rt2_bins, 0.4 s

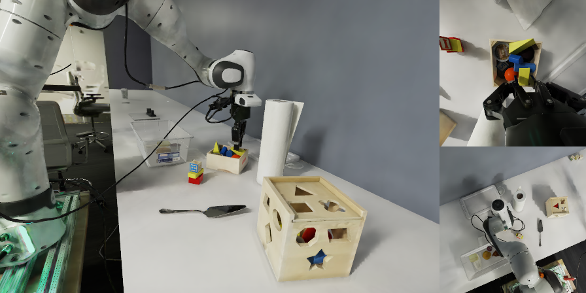R 654 74 84, 3 4 -100, 70 71 5, 39. Camera 210 -636 350, 43 85 -31, 90 -44 5

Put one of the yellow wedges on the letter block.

0 128 128 122 128 128 128 144
